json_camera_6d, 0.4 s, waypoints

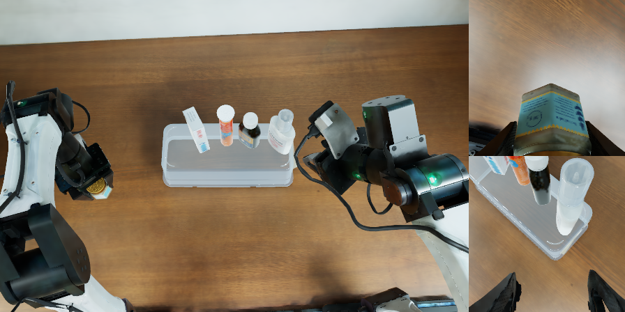R 148 -3 698, -43 -11 90, 73 -62 27, 47. L -286 66 815, 15 55 82, 80 -55 22, 40. Camera 909, 0 -36 -93
{"right": {"position": [0.148, -0.003, 0.698], "rotation": [-0.529, -0.774, -0.348, 0.734, -0.623, 0.270], "gripper": 0.047}, "left": {"position": [-0.286, 0.066, 0.815], "rotation": [-0.579, -0.628, 0.520, 0.802, -0.554, 0.225], "gripper": 0.040}}

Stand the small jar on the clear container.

{"right": {"position": [0.170, -0.040, 0.703], "rotation": [-0.541, -0.749, -0.383, 0.716, -0.649, 0.256], "gripper": 0.047}, "left": {"position": [-0.244, 0.002, 0.805], "rotation": [-0.826, -0.374, 0.422, 0.518, -0.799, 0.305], "gripper": 0.033}}
